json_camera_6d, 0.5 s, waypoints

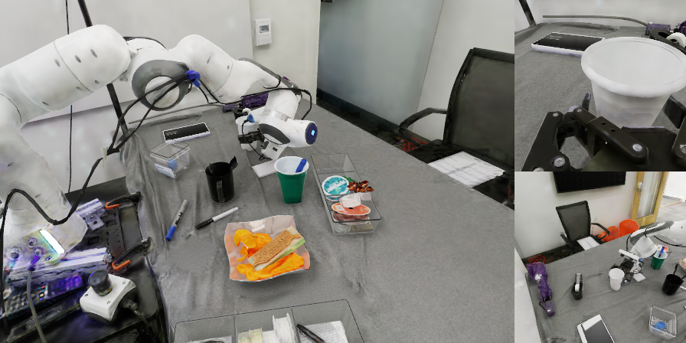R -38 -147 1206, -60 -10 79, 77 -36 53, 84. Camera 606, -6 -83 -56
{"arm": {"position": [-0.038, -0.147, 1.206], "rotation": [-0.234, -0.928, -0.291, 0.766, -0.360, 0.533], "gripper": 0.084}}

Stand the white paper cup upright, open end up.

{"arm": {"position": [-0.039, -0.145, 1.205], "rotation": [-0.238, -0.925, -0.296, 0.757, -0.367, 0.540], "gripper": 0.084}}
